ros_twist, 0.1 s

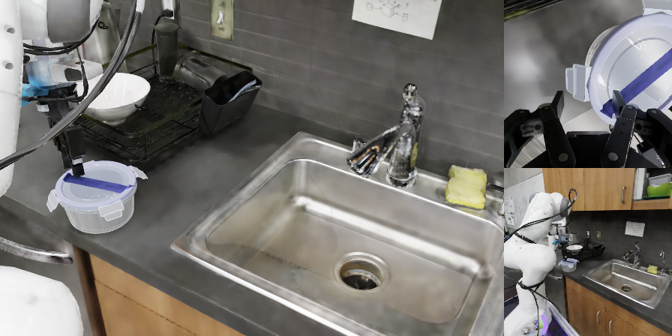R 440 419 197, -16 -23 -96, -33 -90 27, 62. Camera -92 -394 818, 67 48 -56, 59 -81 0

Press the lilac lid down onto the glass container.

twist: {linear: {x: -0.006, y: -0.007, z: -0.013}, angular: {x: 0.00, y: 0.00, z: 0.00}}
gripper: {position: 0.054}
